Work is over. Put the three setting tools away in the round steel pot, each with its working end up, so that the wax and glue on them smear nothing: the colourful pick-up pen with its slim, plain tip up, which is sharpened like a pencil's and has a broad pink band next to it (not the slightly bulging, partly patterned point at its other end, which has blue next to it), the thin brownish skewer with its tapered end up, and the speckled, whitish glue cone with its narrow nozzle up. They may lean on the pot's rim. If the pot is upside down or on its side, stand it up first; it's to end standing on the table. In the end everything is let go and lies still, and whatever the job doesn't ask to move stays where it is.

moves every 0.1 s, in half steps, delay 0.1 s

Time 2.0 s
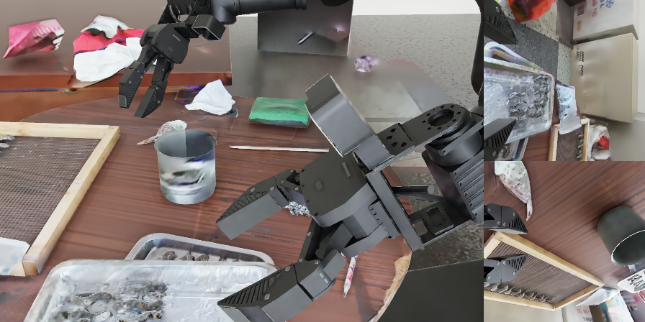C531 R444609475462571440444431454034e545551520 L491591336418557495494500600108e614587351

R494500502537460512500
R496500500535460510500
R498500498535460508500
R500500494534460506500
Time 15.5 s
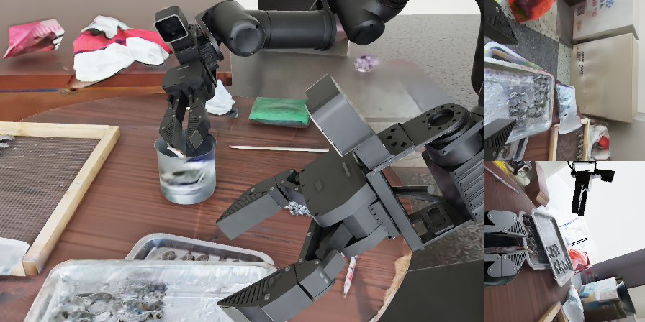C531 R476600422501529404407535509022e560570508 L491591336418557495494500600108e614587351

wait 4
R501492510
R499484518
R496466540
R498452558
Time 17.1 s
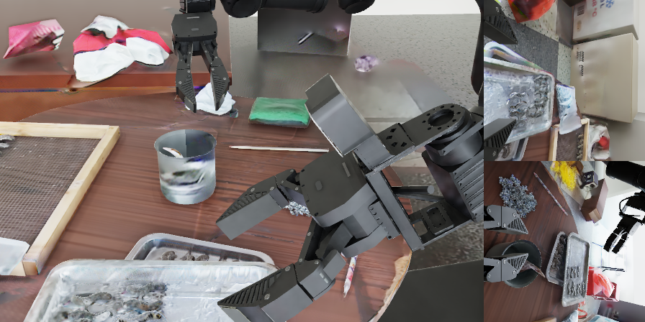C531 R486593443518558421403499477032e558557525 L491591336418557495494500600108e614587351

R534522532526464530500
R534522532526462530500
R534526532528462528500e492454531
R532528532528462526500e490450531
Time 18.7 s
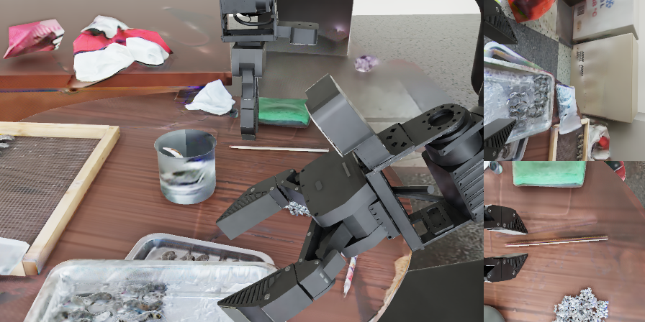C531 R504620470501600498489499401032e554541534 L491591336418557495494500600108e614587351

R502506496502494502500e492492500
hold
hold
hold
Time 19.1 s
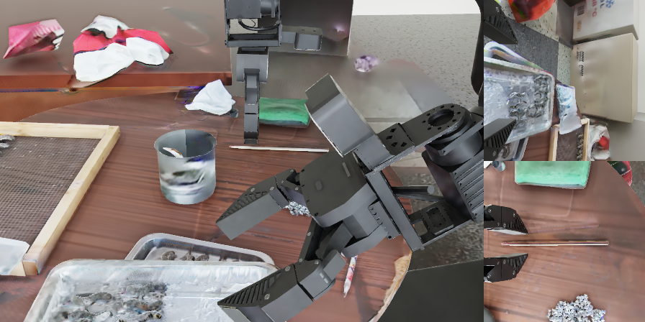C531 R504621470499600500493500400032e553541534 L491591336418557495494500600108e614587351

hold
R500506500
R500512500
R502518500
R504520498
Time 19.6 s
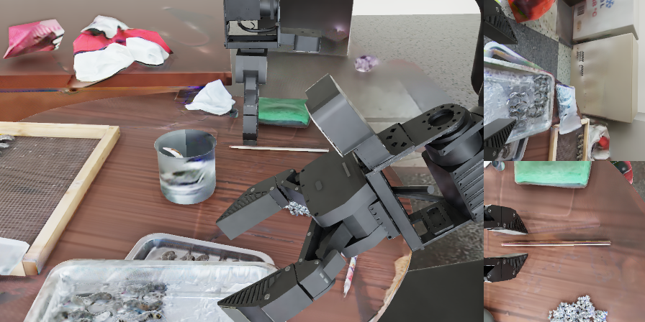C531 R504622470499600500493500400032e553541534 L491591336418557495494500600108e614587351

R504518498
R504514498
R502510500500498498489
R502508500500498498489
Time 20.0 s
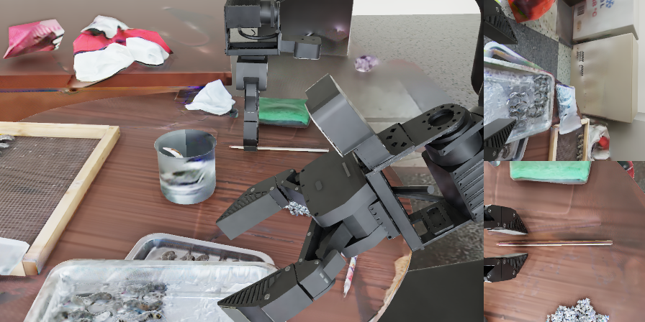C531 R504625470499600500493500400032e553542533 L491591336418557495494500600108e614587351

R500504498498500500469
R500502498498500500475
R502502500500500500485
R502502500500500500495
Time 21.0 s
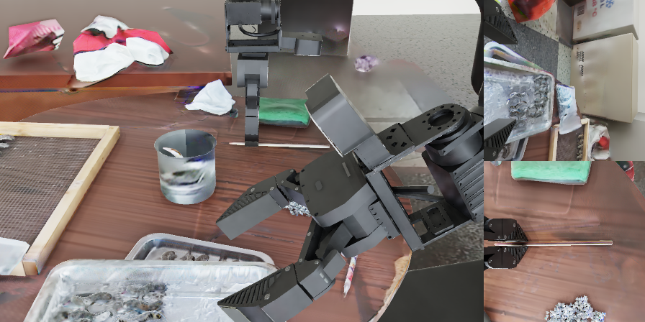C531 R504622468498600498494498400006e553541533 L491591336418557495494500600108e614587351

R434408444487492523495
R426408440489492525495
R422412433492492527495
R418416431494492528495
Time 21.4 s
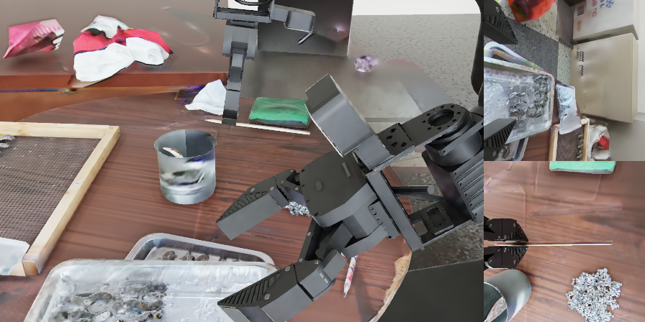C531 R493608460486599492500492400006e549540532 L491591336418557495494500600108e614587351

R418420431494492532495e456496467
R416422433496492534495e456490467
R418424437500492538495
R418428435500492538495
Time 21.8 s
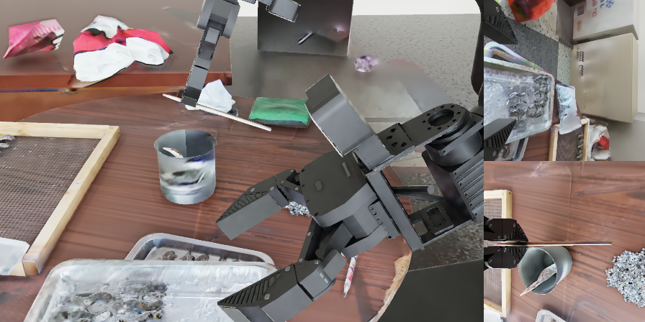C531 R476592447465593488507490401006e541541525 L491591336418557495494500600108e614587351

R422432437500490540495
R422434439503490542495
R426440442504490540495
R428444442504490540495
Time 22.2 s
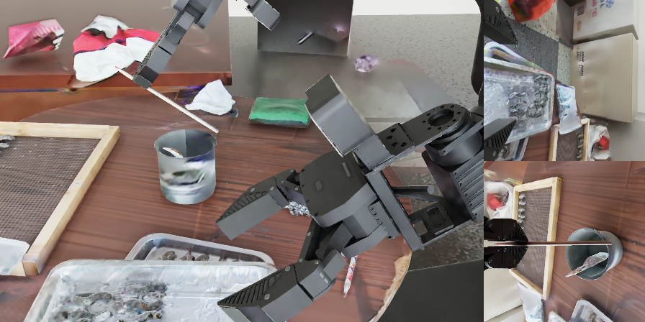C531 R459578435440579487515495401006e534542516 L491591336418557495494500600108e614587351

R441456456504492536495
R458468465504492530495
R476482475503494520495
R489490483503496514495
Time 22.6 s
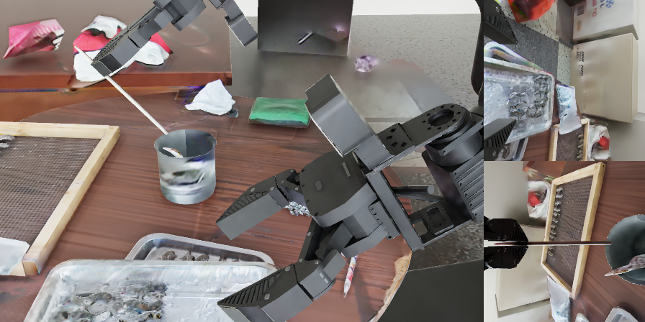C531 R445569426422560486521504402006e530543510 L491591336418557495494500600108e614587351

R495496490500498506495
R502500494
R502500498
hold
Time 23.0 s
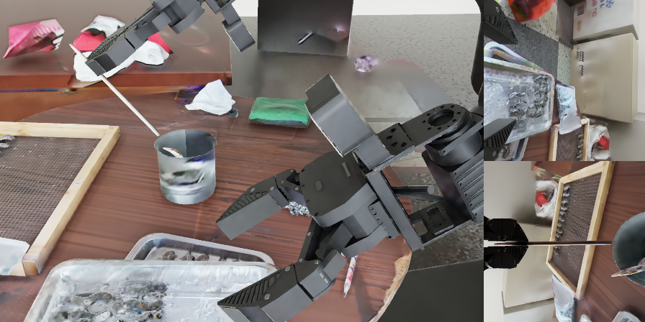C531 R444568425419557485522506403006e530544509 L491591336418557495494500600108e614587351

hold
R506506500
R510514501
R518528507
R527540510
R535552510
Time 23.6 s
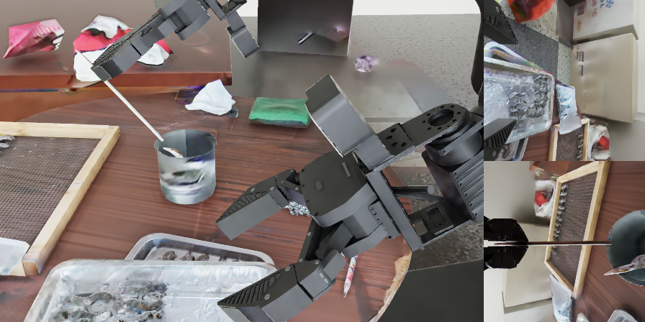C531 R447571425419557485522505402006e532545511 L491591336418557495494500600108e614587351

R537556510
R537554510
R535550510
R531544510
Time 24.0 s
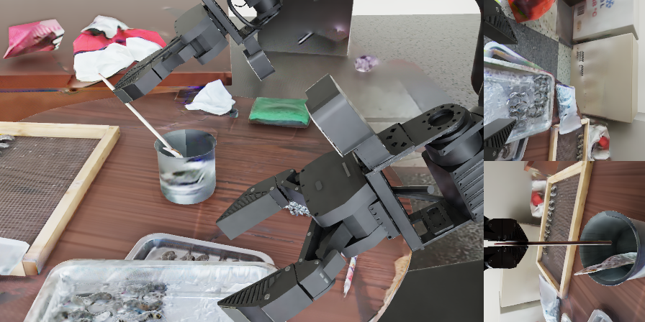C531 R453581427419557485522505402006e538549515 L491591336418557495494500600108e614587351

R529542508
R525536509
R524534507
R518528507
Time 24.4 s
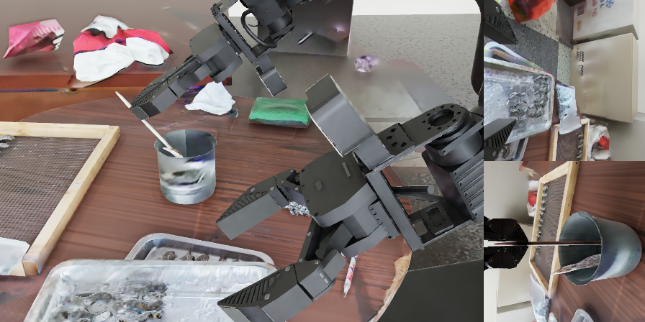C531 R458588429419557485522505402006e542551518 L491591336418557495494500600108e614587351

R518526505
R514518505
R512516503
R508512502500500500515
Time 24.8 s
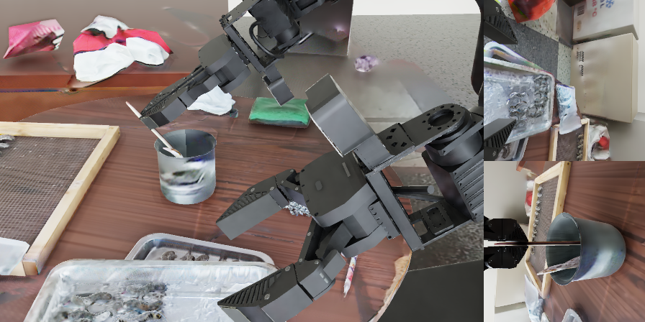C531 R461593429419557485522505403006e545552519 L491591336418557495494500600108e614587351

R506508502500500500515
R504504502500498500512
R502502502502498500505
hold
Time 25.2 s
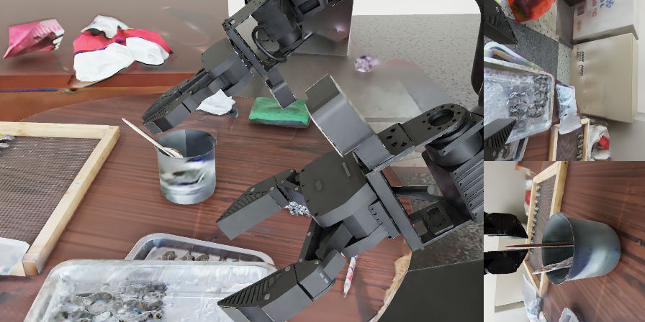C531 R462594430419557485522505403018e545552520 L491591336418557495494500600108e614587351

hold
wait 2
R508488502
R516480503
R532456506
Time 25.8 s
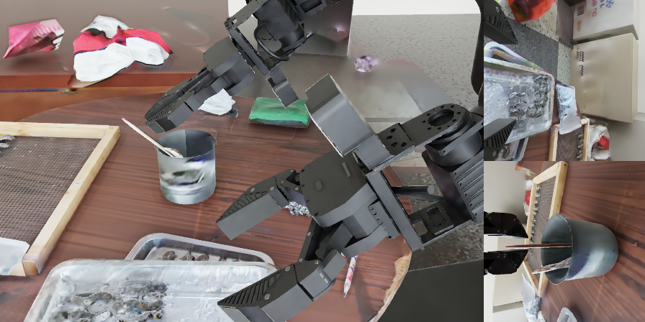C531 R463593430420558485522506403018e545551520 L491591336418557495494500600108e614587351

R547440509500498500500
R564454492509480485515
R573474475520466475515
R564484464522462475511
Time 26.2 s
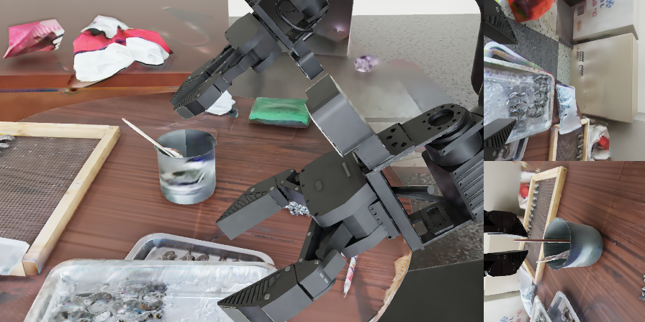C531 R476587429427566481532508406026e544547522 L491591336418557495494500600108e614587351

R565500450520462475500
R571518446520464473500
R575526443520464473500
R577534441522464473500
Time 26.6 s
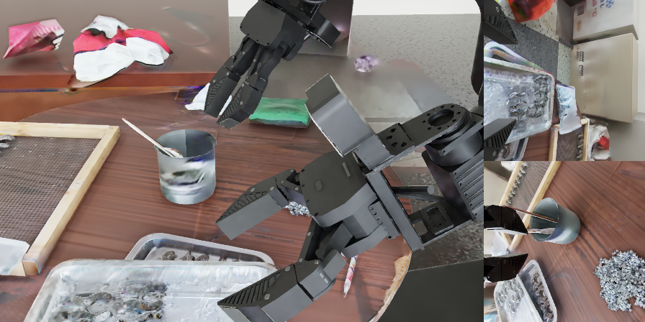C531 R492589420449582476559513420032e533544513 L491591336418557495494500600108e614587351

R580540439522464475500
R584546437521466477500e451474419
R586552439521466477500e455468417
R585556443521468479500
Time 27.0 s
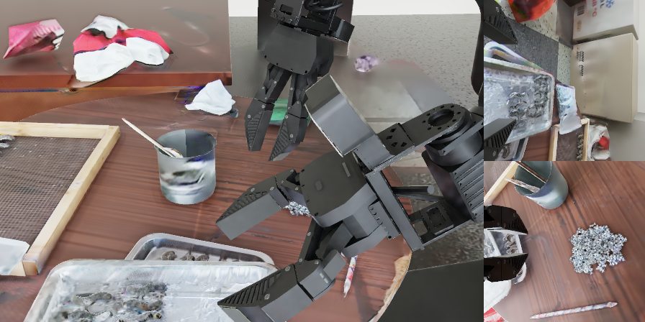C531 R510598407472594479579510440032e524542496 L491591336418557495494500600108e614587351

R589560440519470479500
R593564440519472479500e485494393
R593566440519474481500e491490388
R573558453515480487500
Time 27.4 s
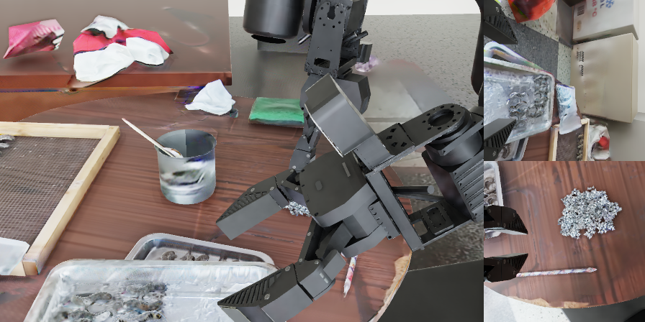C531 R529610395491599488591503459032e520541477 L491591336418557495494500600108e614587351

R564554462511486489500
R543542475506494496500
R531532484
R514516495
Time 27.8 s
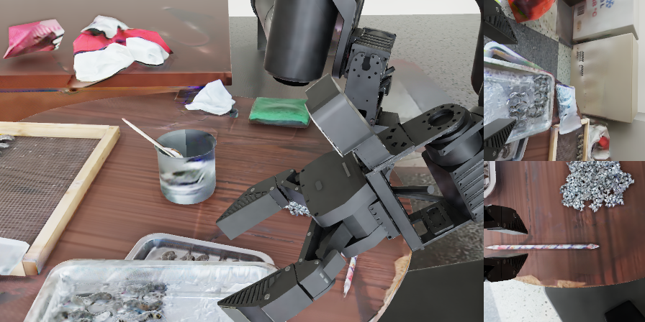C531 R540619389497600493594500467032e521543463 L491591336418557495494500600108e614587351

R508506498e498494498
Re496492498
hold
hold
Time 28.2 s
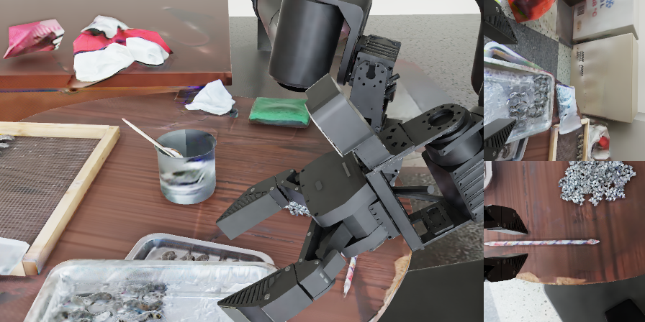C531 R542621388498600494594500466032e522543462 L491591336418557495494500600108e614587351

hold
R498506498
R498512496
R498518496
R498518496
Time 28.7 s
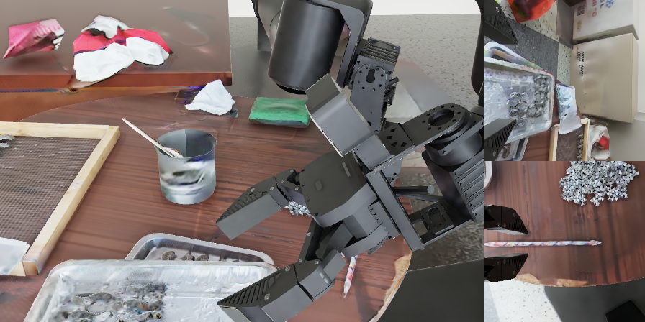C531 R541622388497600494594501467032e522543462 L491591336418557495494500600108e614587351

R500516498
R500512498
R500508500500500498489
R500506500500500498489
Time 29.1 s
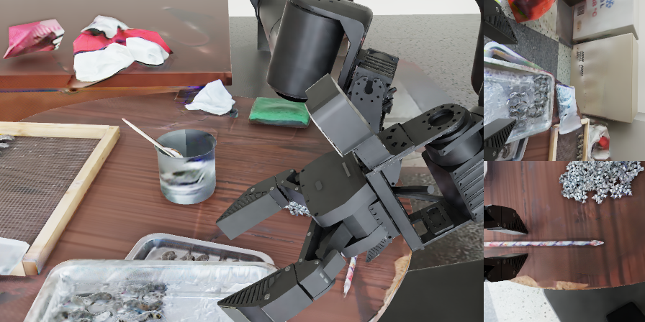C531 R541626387497600494594500467031e523545461 L491591336418557495494500600108e614587351

R500504498500500500470
R500502498500500500475
R500502500500502500485
R500502500500502500495
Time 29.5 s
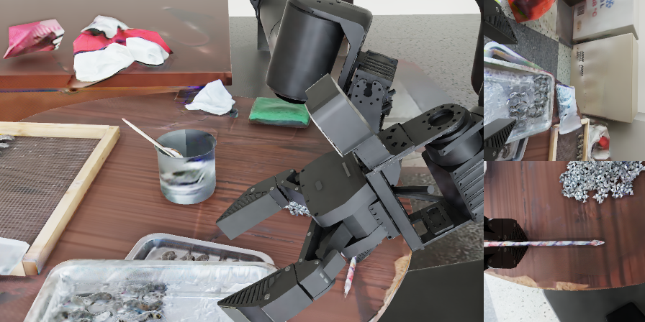C531 R541626387497600494594500467006e523545461 L491591336418557495494500600108e614587351

R500502500500500500495
R500502500500500498495
hold
hold
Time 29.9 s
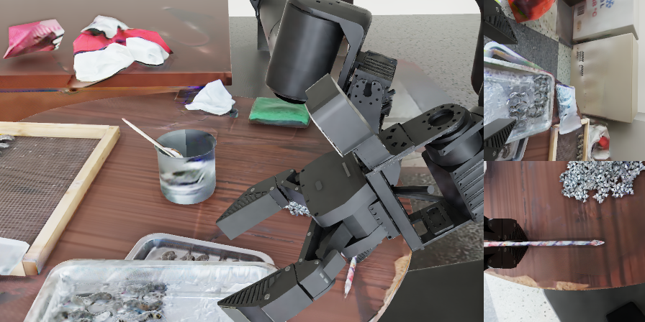C531 R541626387498600494594500467006e523545461 L491591336418557495494500600108e614587351

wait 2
R492486502496504504495
R486472505490506507495
R463444516483510511495
R441424524479516515495
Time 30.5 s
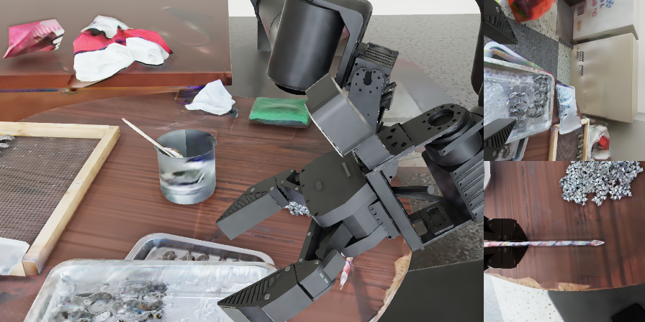C531 R540624387495599491594501465006e523545464 L491591336418557495494500600108e614587351

R422412531475520520495
R414410533473520520495
R408414538475520520495
R408418540475520520495
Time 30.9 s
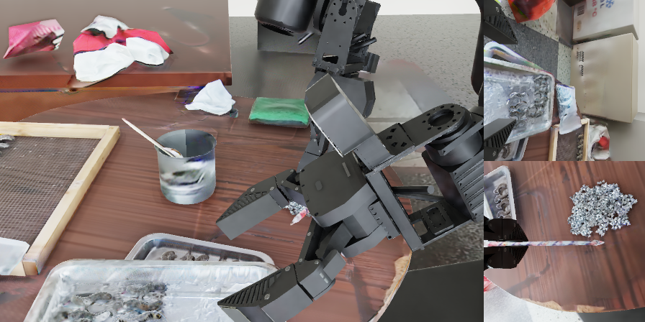C531 R523606394479594475587506451006e521541486 L491591336418557495494500600108e614587351

R406422540475522522495
R404424542475524522495
R406428542475524524495
R405430544477526523495
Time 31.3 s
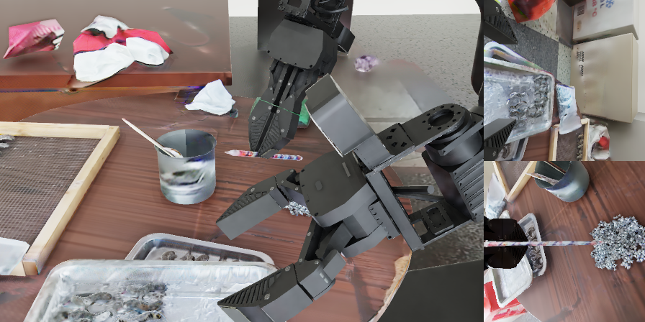C531 R506592401462586465578509438006e523537502 L491591336418557495494500600108e614587351

R407436544479526523495
R405438546480528527495
R409446546478528527495
R411450544478528527495
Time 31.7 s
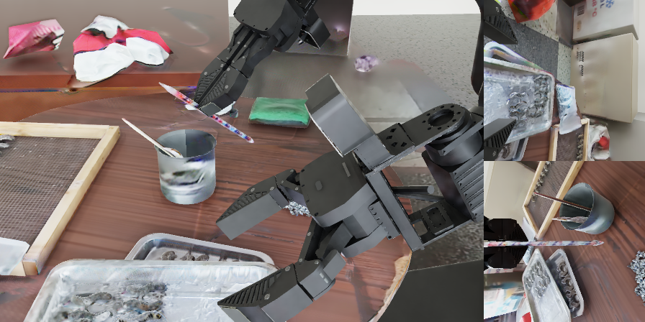C531 R483577411437568462560511421006e531535516 L491591336418557495494500600108e614587351

R415460545480530529495
R418466541482530531495
R440482534484524525495
R454490527485520521495
